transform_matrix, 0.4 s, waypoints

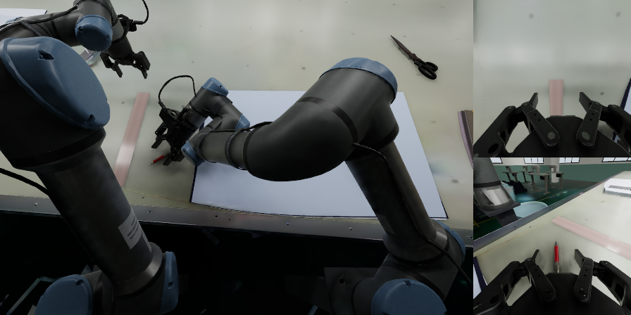R 424 271 21, -51 67 -54, 79 61 0, 76. L 709 387 100, 0 0 -100, -5 -100 0, 87. Camera 74 2 748, 43 0 -90, 1 -100 0
right matrix: -0.332 0.794 -0.509 0.424 0.430 0.607 0.668 0.271 0.839 0.003 -0.544 0.021; gripper: 0.076
left matrix: 0.999 -0.052 -0.005 0.709 -0.052 -0.999 0.005 0.387 -0.005 -0.004 -1.000 0.100; gripper: 0.087

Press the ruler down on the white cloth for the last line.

right matrix: -0.339 0.794 -0.504 0.424 0.433 0.608 0.666 0.272 0.835 0.008 -0.550 0.085; gripper: 0.087
left matrix: 0.999 -0.051 -0.005 0.709 -0.051 -0.999 0.005 0.387 -0.005 -0.004 -1.000 0.100; gripper: 0.088
